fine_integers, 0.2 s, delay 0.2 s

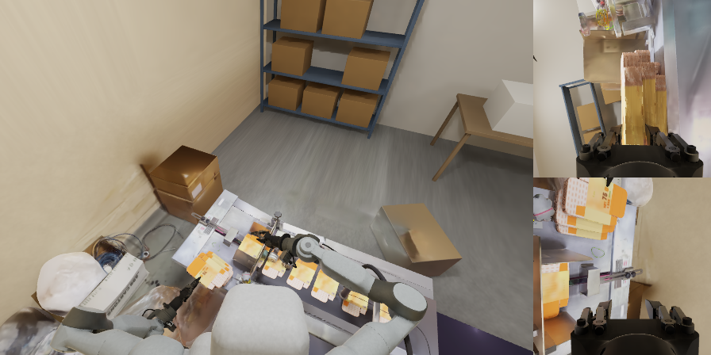R 542 39 345, 43 74 -51, 9 53 84, 50. L 401 320 117, 86 -49 -12, 1 27 -96, 34. Camera -58 -47 1362, 70 4 -71, 8 -100 1
54223,3927,34505,4174,24334,13091,5023,40148,31988,11707,-7503,17422,-13335,3381

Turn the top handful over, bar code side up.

54223,3927,34509,4175,24335,13086,5014,40359,31835,11858,-7517,17411,-13369,0
